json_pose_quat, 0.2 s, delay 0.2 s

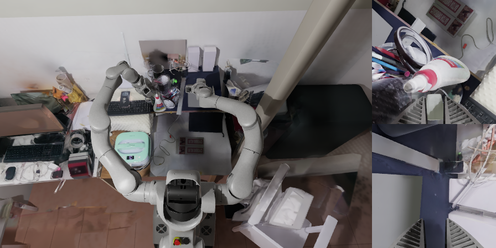R 793 -73 459, 77 5 -64, 63 8 77, 28. L 662 222 478, 24 -29 -93, -60 71 -38, 24. Camera -183 -16 1597, 49 1 -87, 3 -100 0
{"right": {"position": [0.793, -0.073, 0.459], "rotation": [0.297, 0.605, 0.672, 0.307], "gripper": 0.028}, "left": {"position": [0.662, 0.222, 0.478], "rotation": [0.067, -0.336, 0.922, -0.179], "gripper": 0.024}}

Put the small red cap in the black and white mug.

{"right": {"rotation": [0.296, 0.605, 0.672, 0.307], "gripper": 0.030}, "left": {"position": [0.662, 0.221, 0.475], "rotation": [0.068, -0.335, 0.923, -0.179], "gripper": 0.034}}
